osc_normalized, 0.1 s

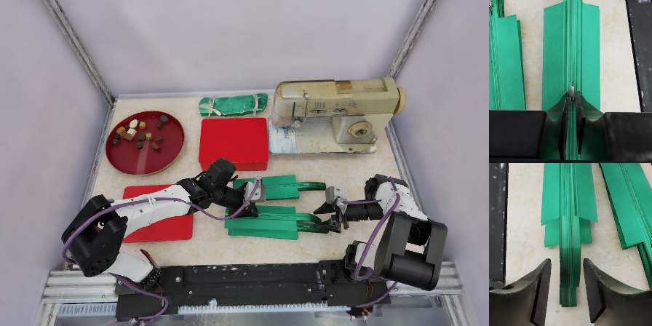R 139 -208 94, 11 91 -39, 99 -12 -1, 39. L 165 -23 102, -12 -83 -54, -99 12 4, 8. Camera -168 6 954, 51 0 -86, -4 -100 -2

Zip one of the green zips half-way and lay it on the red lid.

[0.000, 0.000, 0.000, 0.003, 0.006, 0.000, 0.05, 0.027, 0.077, 0.002, -0.002, 0.006, 0.016, 1.00]
